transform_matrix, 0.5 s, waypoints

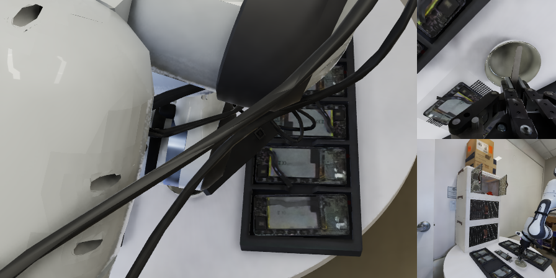R 479 -35 58, 18 20 -96, -74 67 0, 10. Camera 0 -207 864, 53 14 -83, 8 -99 -12
matrix: -0.648 -0.741 0.175 0.479 -0.714 0.671 0.198 -0.035 -0.264 0.003 -0.964 0.058; gripper: 0.010

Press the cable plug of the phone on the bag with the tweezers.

matrix: -0.627 -0.758 0.181 0.473 -0.727 0.653 0.214 -0.033 -0.281 0.003 -0.960 0.039; gripper: 0.000
